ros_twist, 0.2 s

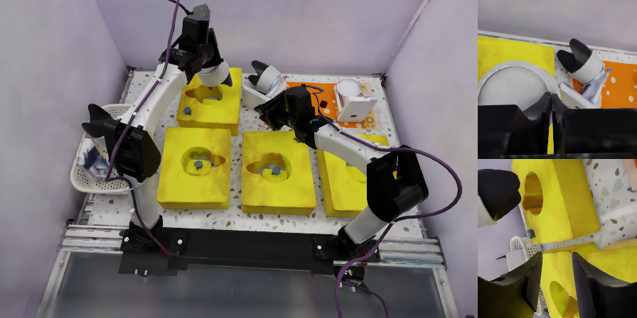R 401 -27 174, 74 43 -51, -27 -50 -82, 36. L 534 121 284, 86 -18 -47, -2 -95 31, 3. Camera -165 18 893, 47 3 -88, 4 -100 -1

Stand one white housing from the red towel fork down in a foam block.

right_twist: {linear: {x: 0.002, y: 0.000, z: 0.000}, angular: {x: 0.00, y: 0.00, z: 0.00}}
right_gripper: {position: 0.036}
left_twist: {linear: {x: 0.011, y: 0.009, z: -0.036}, angular: {x: 0.23, y: 0.00, z: 0.00}}
left_gripper: {position: 0.000}
